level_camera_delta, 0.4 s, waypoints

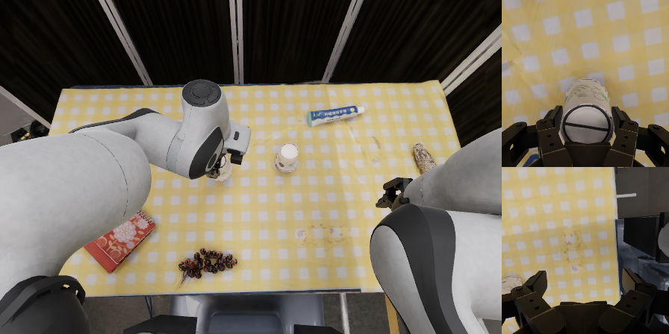R 258 544 88, -1 100 -4, -7 -4 -100, 85. L -89 743 306, -1 100 0, -21 0 -98, 56. Camera 853, 0 93 37, 100 0 0

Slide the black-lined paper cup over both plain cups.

L546425508499500500500
